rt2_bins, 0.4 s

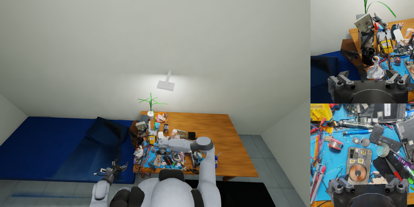R 418 -20 68, 0 -1 -100, -10 -99 1, 89. L 305 325 261, 79 -23 -56, -28 -96 -1, 90. Camera -48 72 1364, 69 -1 -72, 3 -100 3

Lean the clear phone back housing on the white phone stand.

0 133 143 108 127 128 107 0 128 128 128 128 128 128 0
